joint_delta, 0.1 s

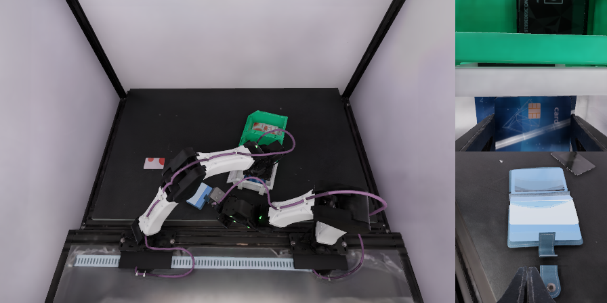R joints 79 92 31 24 16 12, 120 66 72, 42 70 -58, 86 -51 0, 0. L joints -60 129 101 -48 -10 -44, 270 -103 50, 28 -12 -95, -26 -97 5, 53. Camera -182 -3 965, 51 3 -86, 2 -100 -2

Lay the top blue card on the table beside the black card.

L503453524454498503494
